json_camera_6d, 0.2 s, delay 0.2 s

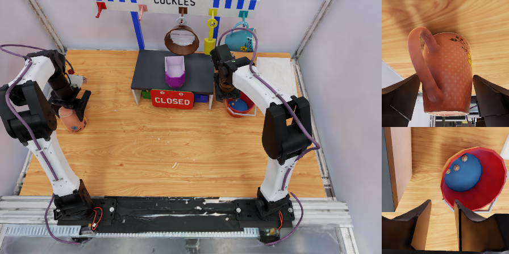R 142 -112 905, 11 5 99, 99 -11 -11, 35. L -469 -45 907, -4 55 84, 99 16 -6, 84. Camera 855, 2 -46 -89
{"right": {"position": [0.142, -0.112, 0.905], "rotation": [-0.108, -0.992, 0.066, 0.988, -0.115, -0.105], "gripper": 0.035}, "left": {"position": [-0.469, -0.045, 0.907], "rotation": [0.163, -0.821, 0.547, 0.986, 0.157, -0.059], "gripper": 0.084}}

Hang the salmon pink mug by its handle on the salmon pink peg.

{"right": {"position": [0.141, -0.113, 0.906], "rotation": [-0.108, -0.993, 0.054, 0.988, -0.113, -0.101], "gripper": 0.035}, "left": {"position": [-0.468, -0.044, 0.908], "rotation": [0.161, -0.818, 0.553, 0.986, 0.152, -0.061], "gripper": 0.082}}
